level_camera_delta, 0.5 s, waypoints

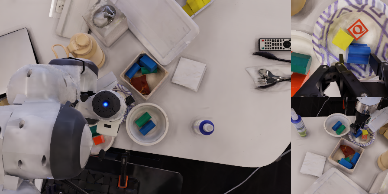R -102 1129 43, -1 100 0, 85 1 53, 50. Camera 1177, 0 100 8, 100 0 0

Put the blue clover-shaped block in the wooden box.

R503506500499500499499
